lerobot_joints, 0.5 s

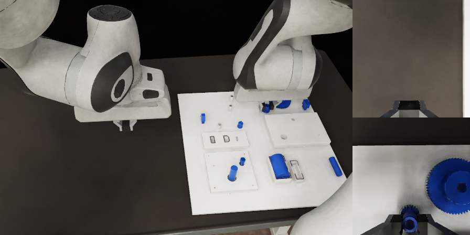R joints -6 30 -2 -130 3 160 37, 523 -333 28, 0 0 -100, -6 -100 0, 15. L joints -6 7 -18 -147 5 153 20, 409 56 129, 0 0 -100, -6 -100 0, 0. Camera -98 27 708, 66 -11 -74, -14 -99 2
{"right_j1.pos": -6.4, "right_j2.pos": 30.3, "right_j3.pos": -2.2, "right_j4.pos": -129.5, "right_j5.pos": 3.0, "right_j6.pos": 159.9, "right_j7.pos": 37.2, "right_grip.pos": 19, "left_j1.pos": -6.4, "left_j2.pos": 6.8, "left_j3.pos": -18.4, "left_j4.pos": -146.8, "left_j5.pos": 4.5, "left_j6.pos": 153.5, "left_j7.pos": 19.8, "left_grip.pos": 0}

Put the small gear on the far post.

{"right_j1.pos": -5.5, "right_j2.pos": 25.7, "right_j3.pos": -2.1, "right_j4.pos": -129.9, "right_j5.pos": 2.7, "right_j6.pos": 155.6, "right_j7.pos": 38.4, "right_grip.pos": 0, "left_j1.pos": -6.4, "left_j2.pos": 6.8, "left_j3.pos": -18.4, "left_j4.pos": -146.8, "left_j5.pos": 4.5, "left_j6.pos": 153.5, "left_j7.pos": 19.8, "left_grip.pos": 0}
